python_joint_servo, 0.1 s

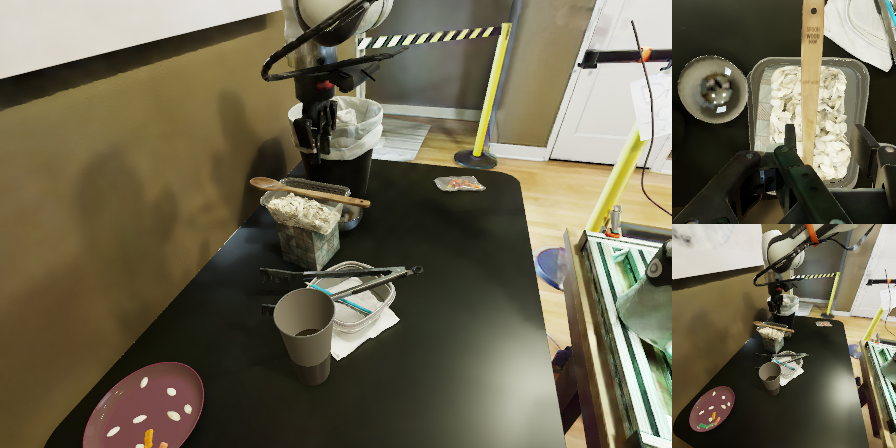R joints 4 21 -7 -98 2 119 -3, 653 -33 301, 0 0 -100, 4 100 0, 45. Camera 358 562 604, 33 -74 -59, -92 -38 -5
arm.servo_j([0.064, 0.374, -0.130, -1.714, 0.038, 2.083, -0.053])
arm.gripper.move(0.045)

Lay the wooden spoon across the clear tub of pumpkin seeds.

finish()
